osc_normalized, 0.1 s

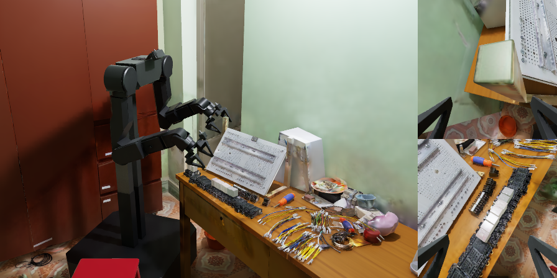R 415 -186 168, 78 7 -63, -4 -99 -15, 99. L 373 216 205, 78 -3 -62, -35 -85 -39, 99. Camera 970 -1741 874, -31 89 -34, 94 33 0

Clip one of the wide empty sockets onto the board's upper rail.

[-0.046, 0.058, -0.049, 0.041, 0.104, 0.003, -0.98, 0.000, 0.000, 0.000, 0.000, 0.000, 0.000, -0.97]
